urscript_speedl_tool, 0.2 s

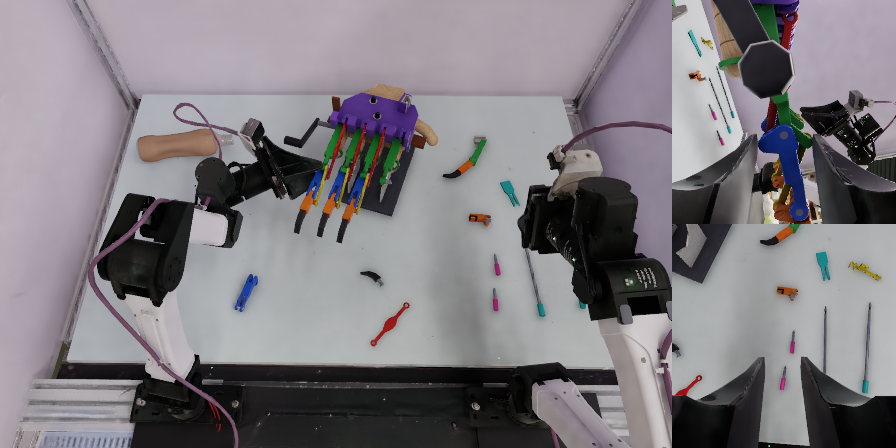R 308 689 411, -6 55 83, 100 0 7, 28. L -50 749 561, 90 -14 42, -7 -98 -17, 43. Camera 958, -1 86 51, 100 1 0

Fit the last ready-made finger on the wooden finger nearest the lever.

speedl(in_tool([0.000, 0.000, 0.000, 0.00, 0.00, 0.00]), a=5) # right
rq_move(172) # right
speedl(in_tool([0.010, -0.006, 0.010, 0.00, 0.00, 0.00]), a=5) # left
rq_move(255) # left
